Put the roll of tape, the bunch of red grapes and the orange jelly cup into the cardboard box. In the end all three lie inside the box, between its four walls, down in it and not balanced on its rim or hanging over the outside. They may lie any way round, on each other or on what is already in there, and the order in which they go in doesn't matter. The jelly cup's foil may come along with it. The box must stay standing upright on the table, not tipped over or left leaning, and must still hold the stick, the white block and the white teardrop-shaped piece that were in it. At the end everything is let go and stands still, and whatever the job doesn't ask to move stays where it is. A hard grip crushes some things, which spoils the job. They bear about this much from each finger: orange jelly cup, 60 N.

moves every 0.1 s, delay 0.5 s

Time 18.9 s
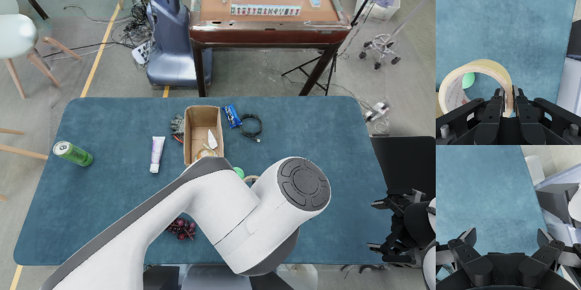C567 R593620251498600498459498409085e552534142 L530644268500600500506500400010e450528198

L469499554
L469498555
L469499555
L471499553
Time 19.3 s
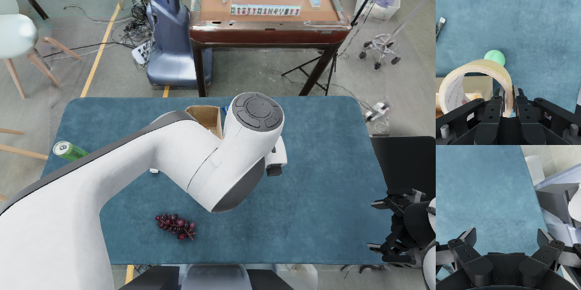C567 R593620251498600498459498409085e552534142 L517639290500600500506500400010e448529205

L472499550
L481498537
L487497526
L496498509
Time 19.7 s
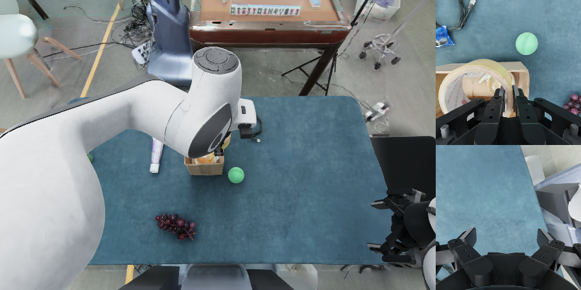C567 R593620251498600498459498409085e552534142 L503640313500600500506500400010e447534217

L499498502
hold
L500498499
L500498500
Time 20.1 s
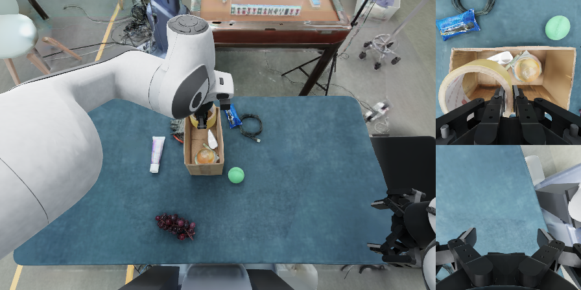C567 R593620251498600498459498409085e552534142 L493640332500600499506499400010e446539228

hold
hold
hold
L499514499
L498529498
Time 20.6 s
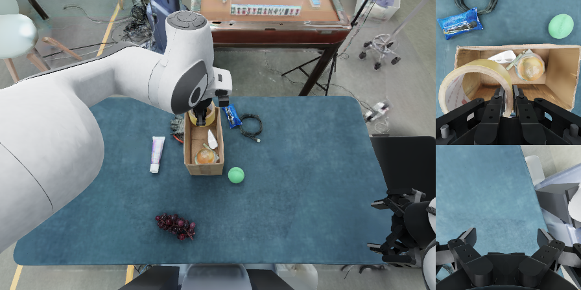C567 R593620251498600498459498409085e552534142 L492640333500600499505499400010e446540229

L499548499
L500554501
L500554502
L500552502
L500544502
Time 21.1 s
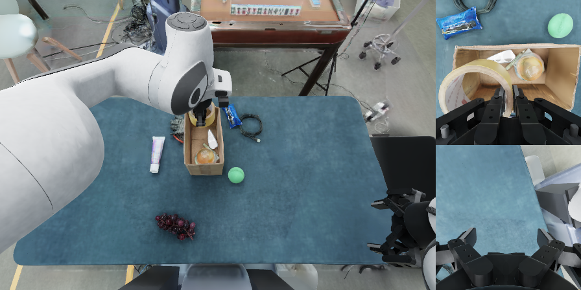C567 R593620251498600498459498409085e552534142 L492642333500600499505499400010e446541230

L500535502
L500523502
L500519502
L500512502501500501518
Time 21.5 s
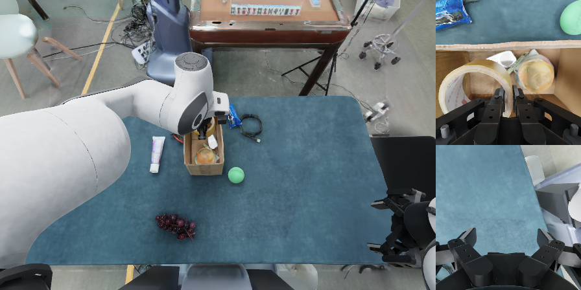C567 R593620251498600498459498409085e552534142 L492664332500600499505499400010e447546236

L500506502501500501518
L500500502501499501518
L500500501500499500509
hold
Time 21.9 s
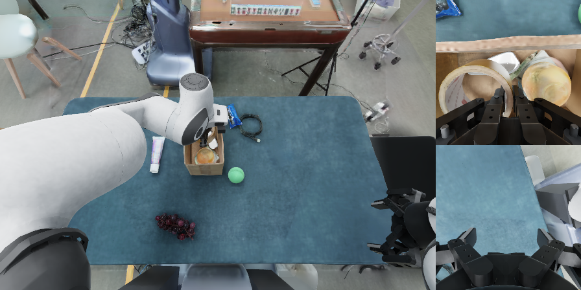C567 R593620251498600498459498409085e552534142 L492678332500600499505499400010e449552242

hold
hold
hold
hold
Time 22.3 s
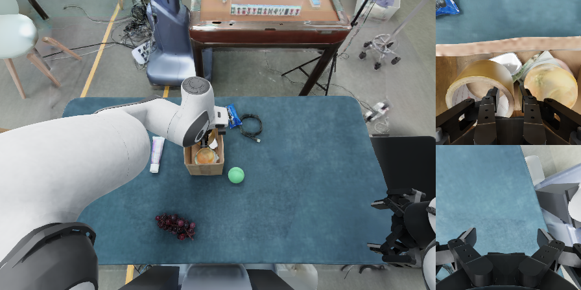C567 R593620251498600498459498409085e552534142 L492679333500600500505500400028e449553242

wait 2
L500486500
L500473500
L500450499
L500439498
L499435496
L497438494
L492454473499503500540
L487468454499506500540
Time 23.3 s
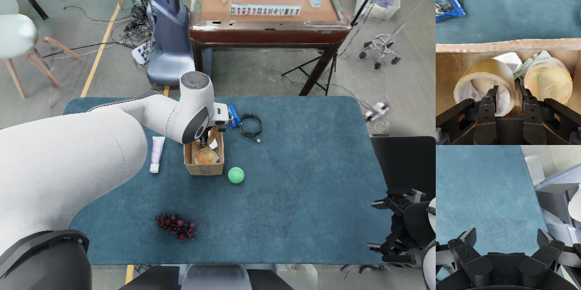C567 R593620251498600498459498409085e552534142 L492670333500600500506500400028e449549239

L482488438500507500540
L481498437501507500540
L481505437501507500535
L481505437501508499525
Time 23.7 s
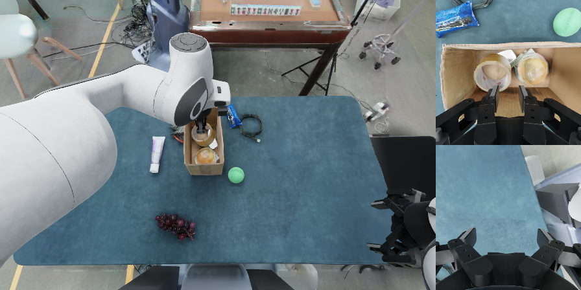C567 R593620251498600498459498409085e552534142 L491647331500600500505500400030e446540228

L481508438501508499516
L481513439501507500506
L483524442501508500500
L484529444501508500500
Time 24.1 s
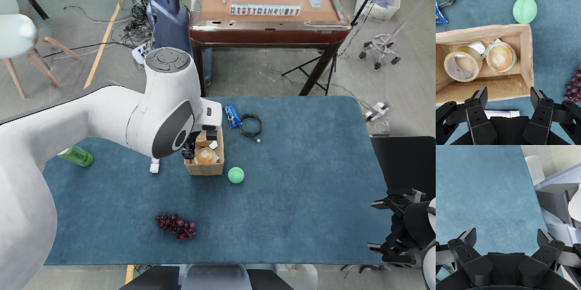C567 R593620251498600498459498409085e552534142 L484642305499600499493499400069e442529205

L483536448500508500500
L484539452501508500500
L487542459501507499500
L488543463501506499500
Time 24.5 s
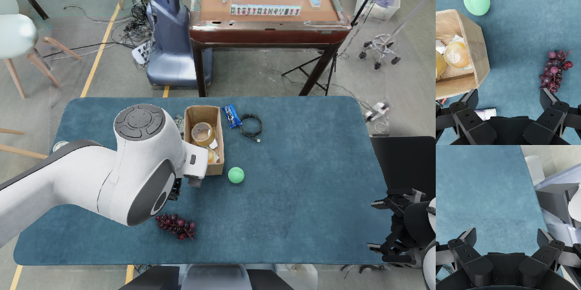C567 R593620251498600498459498409085e552534142 L477645283499600499482499402085e440526187

L491533474501504500500
L495524483500503500500
L499509493
L499503497
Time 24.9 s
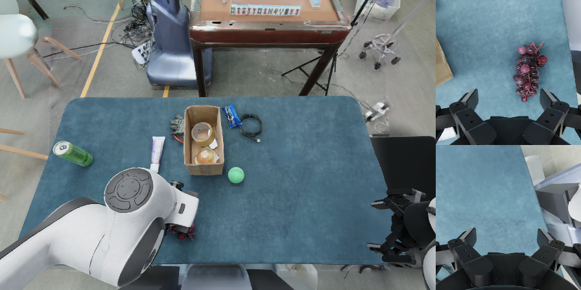C567 R593620251498600498459498409085e552534142 L470663260499600499470499405085e438526178

hold
hold
hold
L500511498
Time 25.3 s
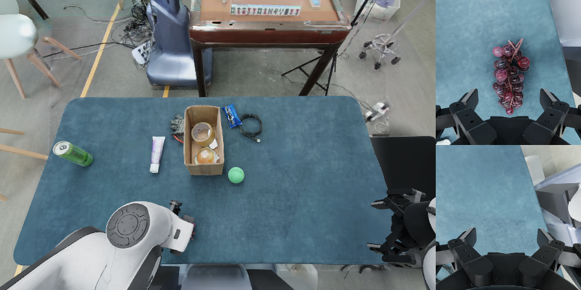C567 R593620251498600498459498409085e552534142 L467672253500600499465499406085e438525180

L501522497501499500500
L502531498
L501531500
L500523502
L501518501
L501509501500500500460
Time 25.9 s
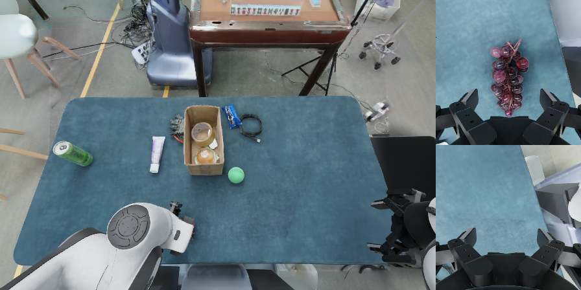C567 R593620251498600498459498409085e552534142 L467675252500600499465499406085e439526183

L501504500500500500460
L500500501500500500460
L500501500500500500460
L500501500500500500460
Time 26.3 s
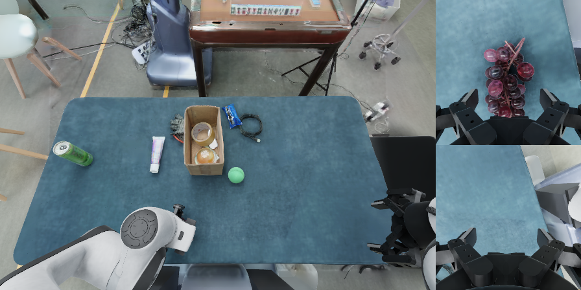C567 R593620251498600498459498409085e552534142 L467687251500600500466500406085e443528200

L500501499500500500460
L500502499500500500460
L500502499500500500460
L500489500499503500490
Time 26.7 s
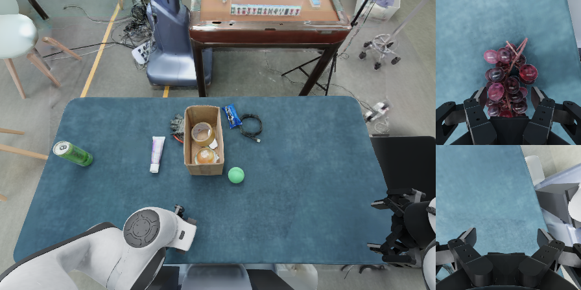C567 R593620251498600498459498409085e552534142 L468688252500600500466500406059e443528203

L500476500499507500490
L502455505499512500490
L504444509499516499490
L506441517498517499490
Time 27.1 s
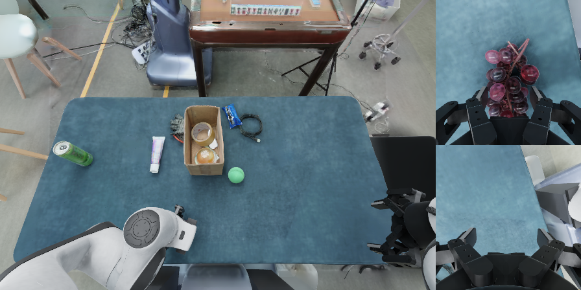C567 R593620251498600498459498409085e552534142 L468688252500600500466500406057e443528202

L508444524498517498490
L510448530498518499490
L511449531498518499490
L513455538498519499490
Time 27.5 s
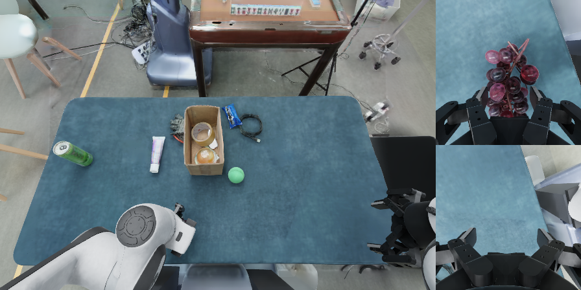C567 R593620251498600498459498409085e552534142 L468673254500600499450499413057e440526186

L515461543498520499490
L517477551497520499490
L518485555497519499490
L520493557498518499490
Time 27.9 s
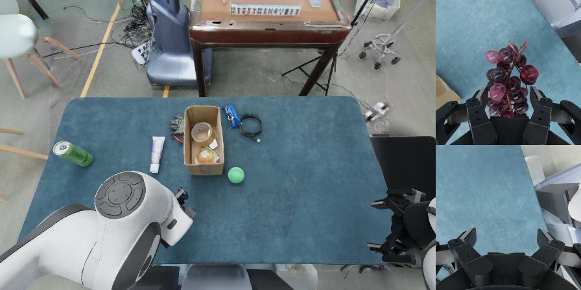C567 R593620251498600498459498409085e552534142 L472651266501600497430499429057e436526175

L520495558498518499490
L520498557498518499490
L519498558498517500490
L518497555498516500490
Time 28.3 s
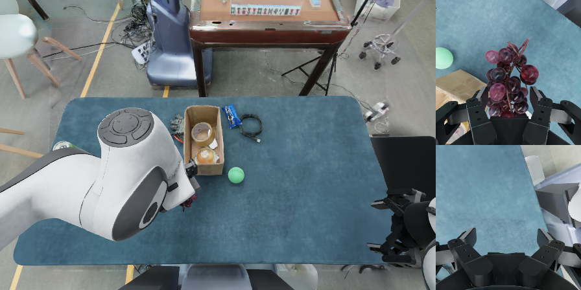C567 R593620251498600498459498409085e552534142 L478640283501600495414499449057e438526185

L518496551498516499490
L514496537499512499490
L510497525499508500490
L505496509499504500490
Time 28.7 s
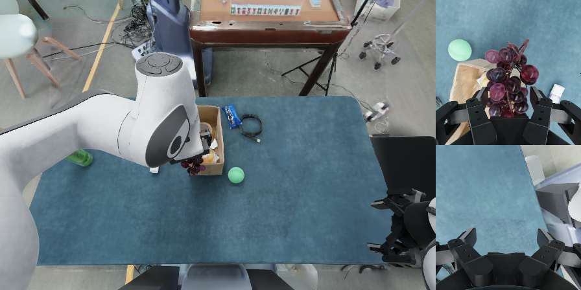C567 R593620251498600498459498409085e552534142 L486640309501600493403499476057e444531210

L504496503
L501497499
L502498498
L502497498
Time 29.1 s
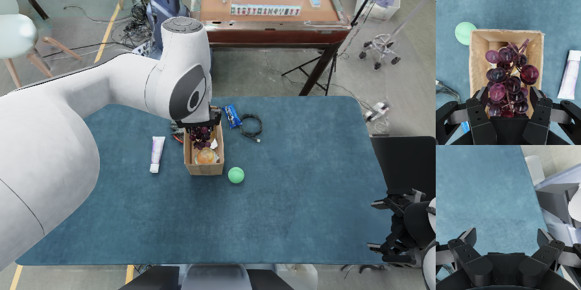C567 R593620251498600498459498409085e552534142 L491640325500600491400499493057e447538225

L502497498
L501497498
L500499499
hold
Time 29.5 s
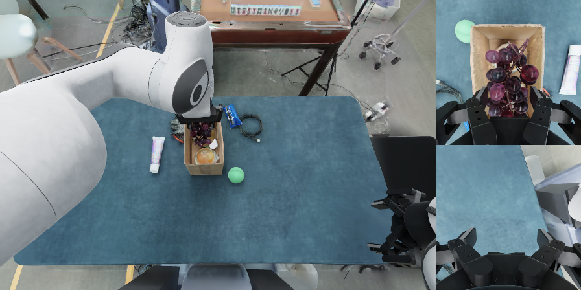C567 R593620251498600498459498409085e552534142 L492640327500600491400499495057e448540227

hold
hold
hold
L501513501
L501526501
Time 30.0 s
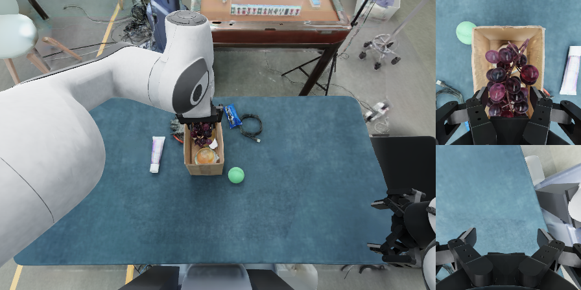C567 R593620251498600498459498409085e552534142 L492639326500600490400500495057e448540227

L501542501
L500547501
L499538501
L499529501
L499519501
L500517501
L500511501501500501514
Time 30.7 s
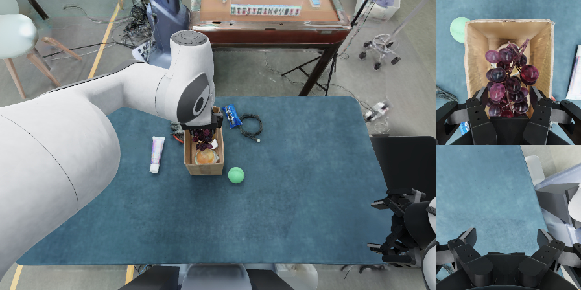C567 R593620251498600498459498409085e552534142 L493651326500599490400500495057e449542230

L500506501501500501513
L499501500500500501513
L499500500500500500507
hold
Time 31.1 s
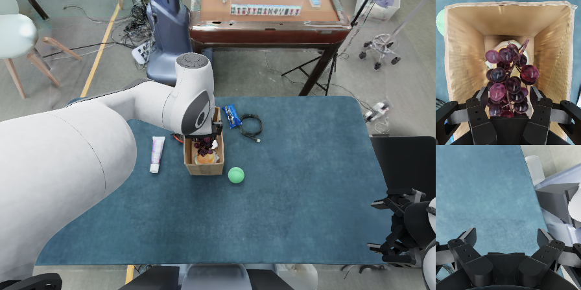C567 R593620251498600498459498409085e552534142 L492663326501600490400500495057e450545234

hold
hold
hold
L500487499
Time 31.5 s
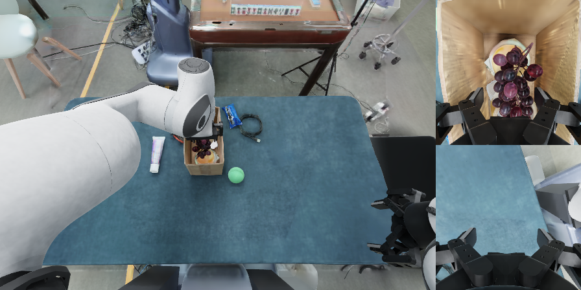C567 R593620251498600498459498409085e552534142 L493664326500600491400500495070e450546235

L500473500
L499451497500500500515
L499442496499500500515
L496442490499500500512
L494447486
L495463486
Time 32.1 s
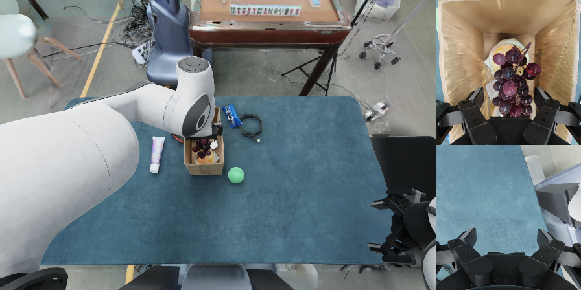C567 R593620251498600498459498409085e552534142 L492662327500600491400500495070e450545234

L497475490
L499492496
hold
hold
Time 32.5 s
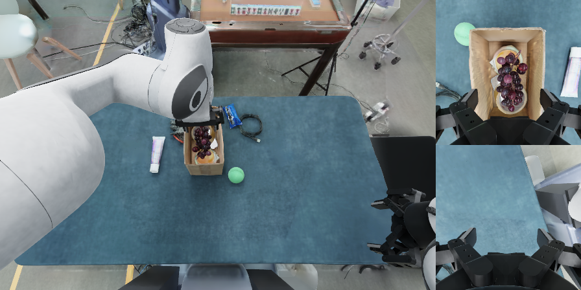C567 R593620251498600498459498409085e552534142 L491639324500600491400500495085e447538225

hold
hold
hold
hold
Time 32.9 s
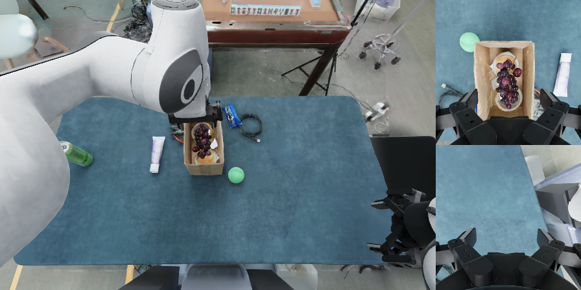C567 R593620251498600498459498409085e552534142 L490630321500600491400500495085e446535219

hold
hold
hold
hold
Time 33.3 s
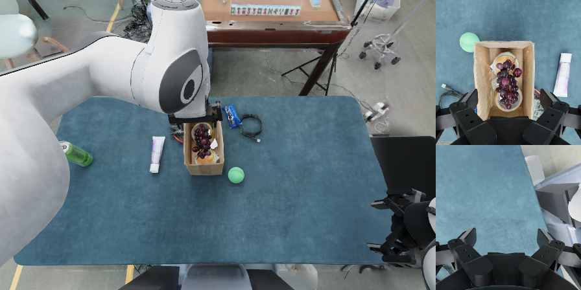C567 R593620251498600498459498409085e552534142 L490630321500600491400500495085e446535219

hold
hold
hold
hold
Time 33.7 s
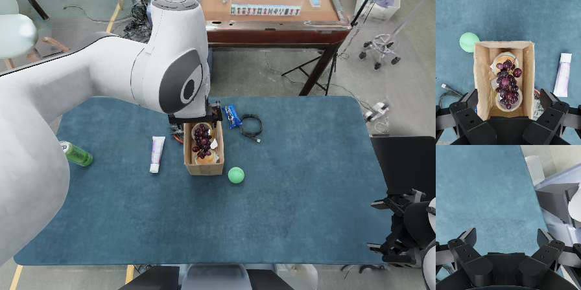C567 R593620251498600498459498409085e552534142 L490630321500600491400500495085e446535219

done
